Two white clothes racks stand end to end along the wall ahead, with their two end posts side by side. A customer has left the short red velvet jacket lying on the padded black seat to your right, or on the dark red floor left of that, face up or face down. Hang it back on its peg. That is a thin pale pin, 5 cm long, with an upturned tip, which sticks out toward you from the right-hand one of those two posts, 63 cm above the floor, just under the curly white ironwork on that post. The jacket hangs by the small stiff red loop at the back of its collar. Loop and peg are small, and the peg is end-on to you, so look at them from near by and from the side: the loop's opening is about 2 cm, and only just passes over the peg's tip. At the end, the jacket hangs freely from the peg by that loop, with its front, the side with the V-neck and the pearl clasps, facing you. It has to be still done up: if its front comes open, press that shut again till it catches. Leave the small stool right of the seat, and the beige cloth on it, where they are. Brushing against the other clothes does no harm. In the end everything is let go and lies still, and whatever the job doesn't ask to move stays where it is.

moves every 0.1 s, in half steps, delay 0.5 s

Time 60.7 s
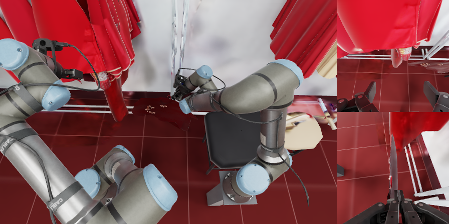C561 R504759420448585508514500599003 L397657376496586550600503502087

hold
R503504505498496500497
R513512519492492502497
R529520542484488504497
R546526561477486508497
R562526573475486515497
R573522579474488521497
R580514579478490526497
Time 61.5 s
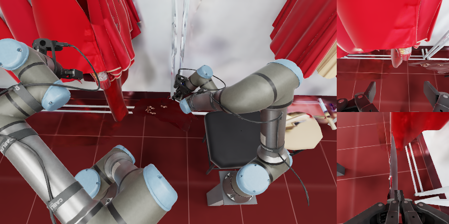C561 R505760420447585505512502599003 L397657376496586550600503502087

R578506573482494525497
R566500560487498524497
R545498538491500515497
R519498518496500507497
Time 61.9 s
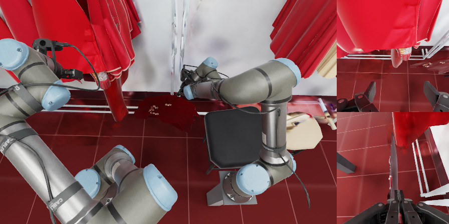C561 R515765432441580487503518598003 L397657376496586550600503502087

R503498505
hold
hold
hold
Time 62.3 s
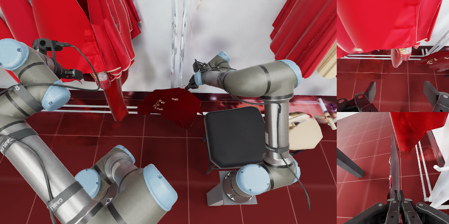C561 R528766444430569478497527596003 L397657376496586550600503502087

hold
hold
L501504504
L508518516500504500500
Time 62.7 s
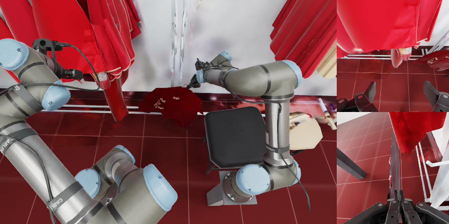C561 R528766444430568478497528596003 L397657376496586550600503502087

L519540534500506500500
L533562551498510499500
L551580564498512499500
L573598570498516499500
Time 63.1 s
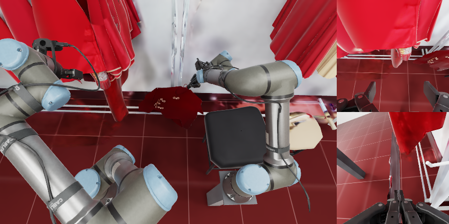C561 R528765444430568478497528596003 L397657376496586550600504502087

L596616571500518500500
L621628564500520500500
L642636549502520500500
L662638528501520498500
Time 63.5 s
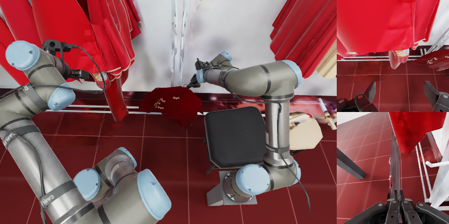C561 R528765444430568478497528596003 L403667384499587550600503496087

L670638505501520498500
L674634479501520498500
L668628456501520498500
L655616436501518498500
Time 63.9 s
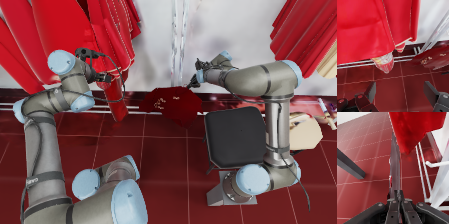C561 R528765444430568478497528596003 L424689396505586550599503484087

L634600427501516498500
L613584424503514497500
L587566429503512497500
L564548441501510498500
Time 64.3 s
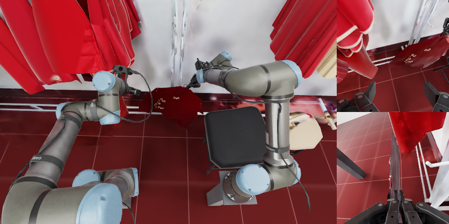C561 R528765444430568478497528596003 L455714394513586550596502472087

L536528462
L515514484
L503504495
hold
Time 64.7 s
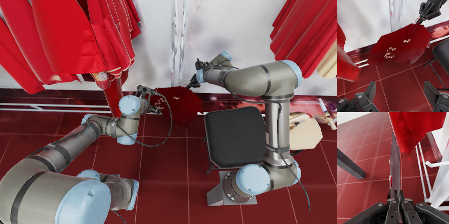C561 R528765444430568478497528596003 L477730380520584550593501462087

hold
hold
hold
R494500508
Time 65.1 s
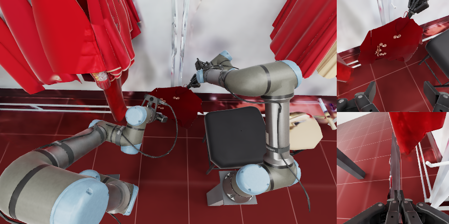C561 R528765444430568478497528596003 L482734376521584550592500460087

R489500515
R486498520
R488498517
R487498516
R489500515
R490500511
R492500510
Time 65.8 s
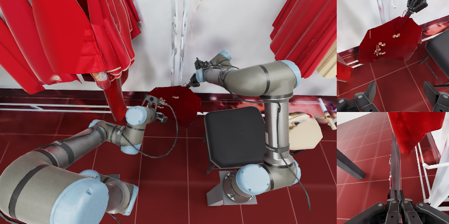C561 R527765447430568478497528596004 L482734376521584550592500460087

R492500508
R492500510
R494500508
R494500508
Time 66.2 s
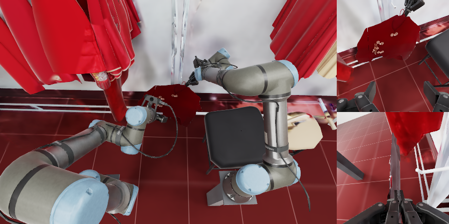C561 R526765450430568478497528596004 L482734376521584550592500460087

R493500506
R493498506
R495498505
R495500505
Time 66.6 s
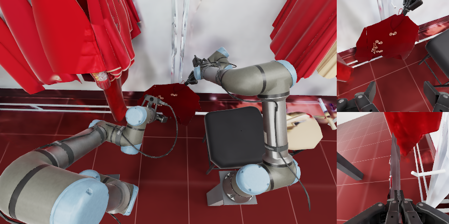C561 R524765451430568478497528596004 L482734376521584550592500460087

R495500503
R495500503
R495498503
R495500505
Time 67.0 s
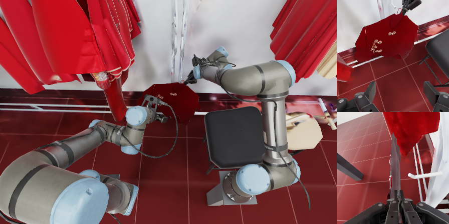C561 R524765453430568478497528596004 L482734376521584550592500460087

R495500503
R495500503
R495500503
R495500505
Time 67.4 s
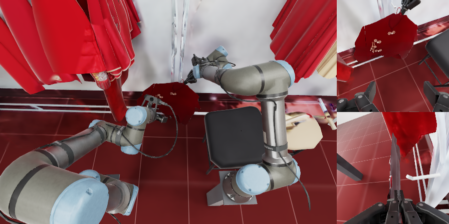C561 R523765453430568478497528596004 L482734376521584550592500460087

R497500505
R497498503
hold
hold
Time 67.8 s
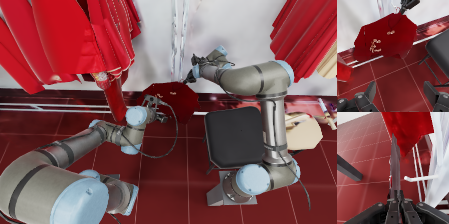C561 R523765454430568478497528596004 L482734376521584550592500460087

hold
hold
R499500502
R499500504
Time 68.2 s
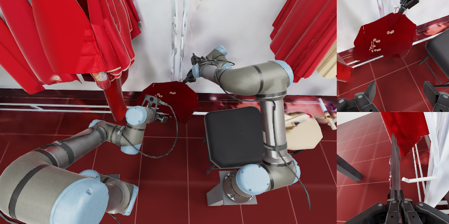C561 R522765455430568478497528596004 L482734376521584550592500460087

R500500506
R499502504
R499502504
R501500506
R501500506
R501500506
R501502506
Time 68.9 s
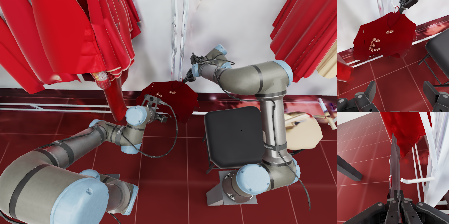C561 R522765456430568478497528596004 L482734376521584550592500460087

R500500506
R501500506
R501500506
R501500506
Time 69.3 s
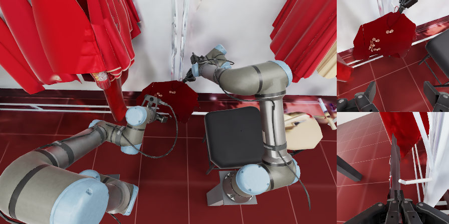C561 R522765457430568478497528596004 L482734376521584550592500460087

R501500506
R501500506
R501500506
R501502506
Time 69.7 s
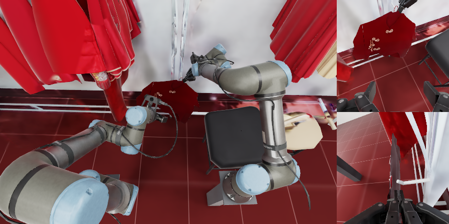C561 R522765458430568478497528596004 L482734376521584550592500460087

R501500506
R501500506
R501500506
R501502506
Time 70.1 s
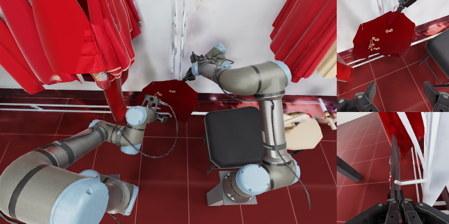C561 R521765459430568478497528596004 L482734376521584550592500460087

R501502506
R501500506
R501500506
R501502506
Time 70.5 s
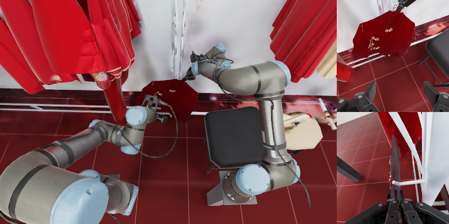C561 R521765460430568478497528596004 L482734376521584550592500460087

R501504506
R503504505
R503504505
R501504506
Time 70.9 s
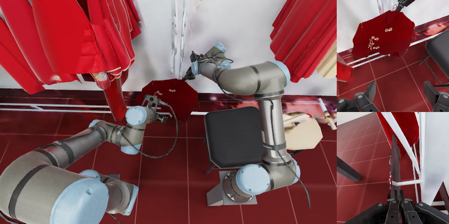C561 R521765460430568478497528596003 L482734376521584550592500460087

R501504506
R501504506
R501504504
R501504506
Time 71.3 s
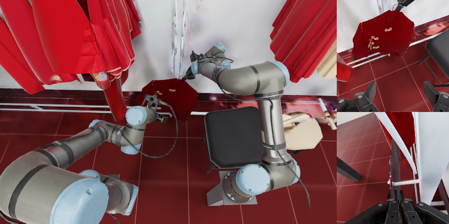C561 R521765461430568478497528596003 L482734376521584550592500460087

R501502504
R501502506
R503504503
R503504505
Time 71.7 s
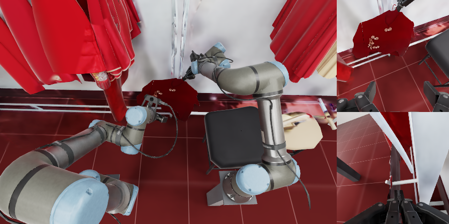C561 R521766462430568478497528596003 L482734376521584550592500460087

R503504503
R501504506
R501506504
R501504506
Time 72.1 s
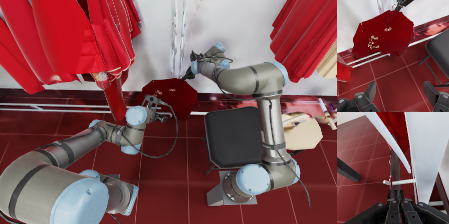C561 R521767463430568478497528596003 L482734376521584550592500460087

R501504504
R501502504
hold
hold
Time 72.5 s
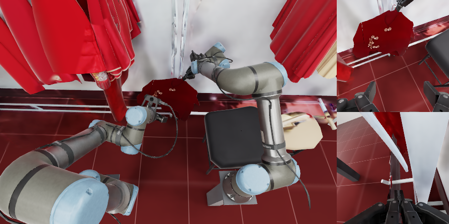C561 R521767464430568478497528596003 L482734376521584550592500460087

hold
hold
R502502501500500500515
R502502500500500500515
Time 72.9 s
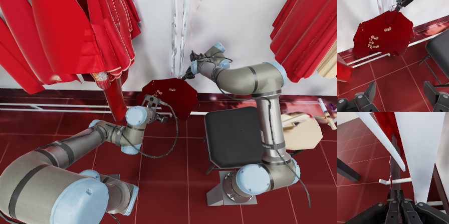C561 R521768464430568478497528596003 L482734376521584550592500460087

R500500500500500500515
hold
hold
hold
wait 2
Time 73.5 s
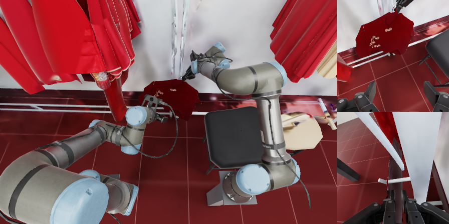C561 R522768465430568478497528596019 L482734376521584550592500460087

hold
hold
hold
hold
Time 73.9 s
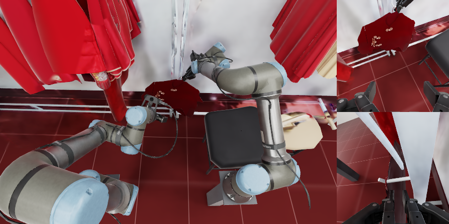C561 R522768465430568478497528596018 L482734376521584550592500460087

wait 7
R504492499
R510482500
R522464497
R530450497
R537444491
R538444488
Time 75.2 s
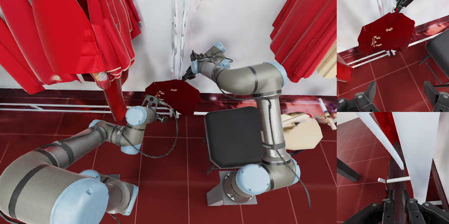C561 R522768465430568478497528596018 L482734376521584550592500460087

R500500500
R500500500
R496508501
R509484496
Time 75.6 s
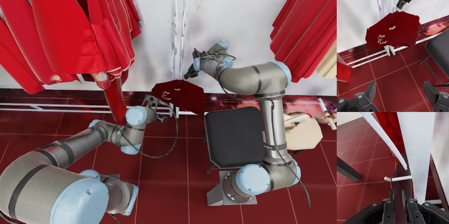C561 R527760464430568478497528596018 L482734376521584550592500460087

hold
hold
hold
hold
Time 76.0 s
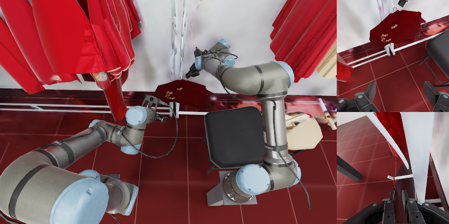C561 R528758463430568478497528596018 L482734376521584550592500460087

hold
hold
hold
hold
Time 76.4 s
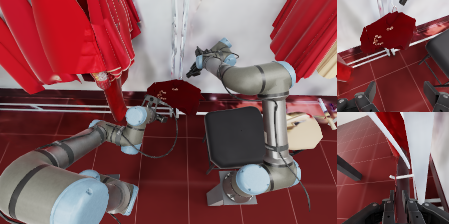C561 R528758463430568478497528596018 L482734376521584550592500460087

hold
hold
hold
hold
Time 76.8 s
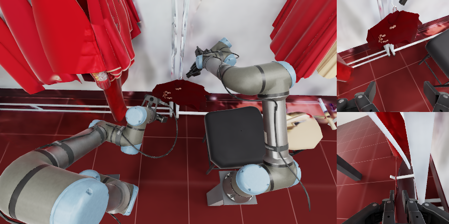C561 R528758463430568478497528596018 L482734376521584550592500460087

hold
hold
hold
hold
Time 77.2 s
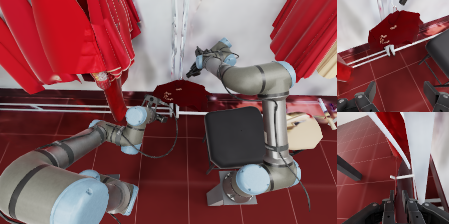C561 R528758463430568478497528596018 L482734376521584550592500460087

hold
hold
hold
hold
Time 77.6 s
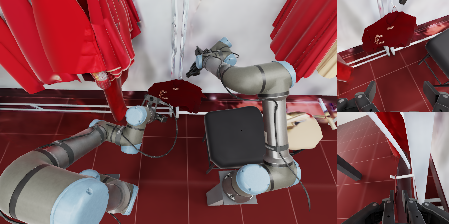C561 R528758463430568478497528596018 L482734376521584550592500460087

hold
hold
hold
hold
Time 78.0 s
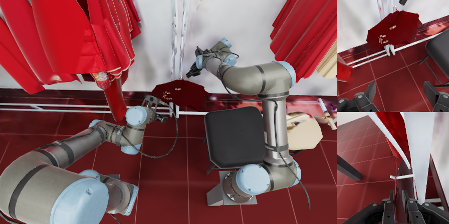C561 R528758463430568478497528596018 L482734376521584550592500460087

hold
hold
hold
hold
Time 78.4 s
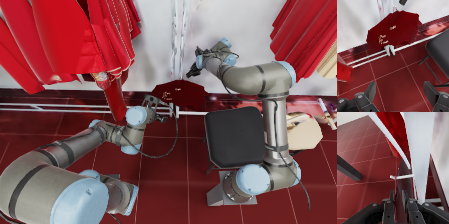C561 R528758463430568478497528596018 L482734376521584550592500460087

hold
hold
hold
hold
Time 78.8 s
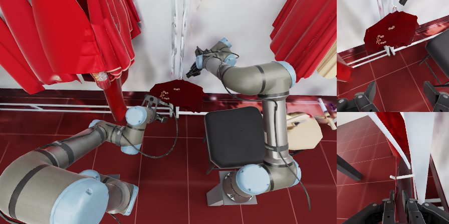C561 R528758463430568478497528596018 L482734376521584550592500460087

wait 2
R518476491500500500522
R536450481500500500522
R549432475500500500521
R549432475500500500508
R532458486
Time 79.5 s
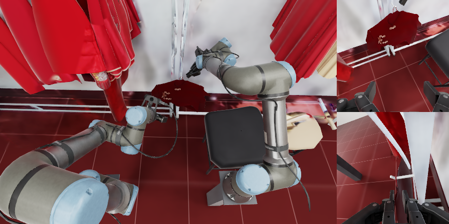C561 R528758463430568478497528596018 L482734376521584550592500460087

R515482494
hold
hold
hold
